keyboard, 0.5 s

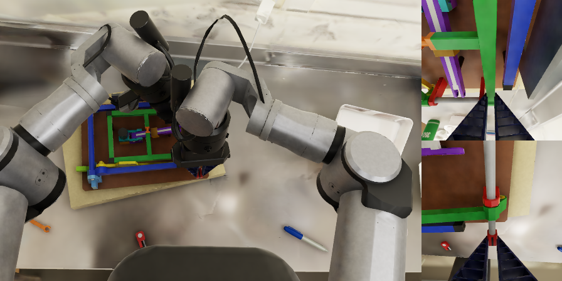R 83 786 189, 3 99 -16, 99 0 14, 15. L 39 785 348, 35 94 4, -14 1 99, 12. Camera 878, 13 94 32, 99 -14 0

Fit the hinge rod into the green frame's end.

R> a1 w12 x15 L> x12
